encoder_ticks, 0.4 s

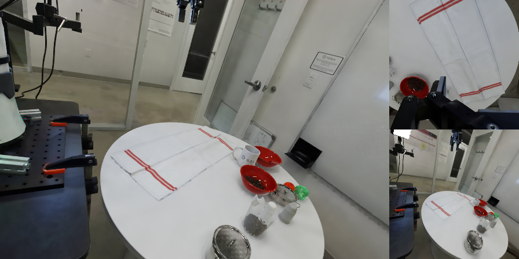R joints 7 -20 6 -132 -1 120 16, 469 102 519, 13 0 -99, 4 100 0, 88. Camera 157 -518 494, 55 72 -42, 83 -47 28
2123,1826,2120,542,2039,3419,2229,88

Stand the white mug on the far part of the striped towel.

2102,2113,2100,770,1838,3530,2400,88
